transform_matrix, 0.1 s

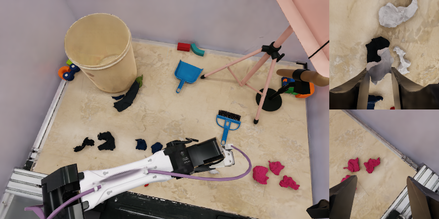R 117 -437 242, 58 -68 -46, -76 -65 0, 73. L 205 -84 80, 13 -41 -90, -95 -32 1, 30. Camera 147 10 755, 32 6 -94, 19 -98 0
right matrix: 0.293 -0.764 0.575 0.117 -0.352 -0.645 -0.678 -0.437 0.889 -0.004 -0.458 0.242; gripper: 0.073
left matrix: 0.292 -0.947 0.134 0.205 -0.853 -0.321 -0.412 -0.084 0.433 0.006 -0.901 0.080; gripper: 0.030

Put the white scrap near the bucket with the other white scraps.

right matrix: 0.293 -0.764 0.575 0.118 -0.353 -0.646 -0.677 -0.437 0.889 -0.004 -0.459 0.242
left matrix: 0.250 -0.959 0.134 0.181 -0.843 -0.284 -0.456 -0.114 0.476 0.001 -0.880 0.095; gripper: 0.026
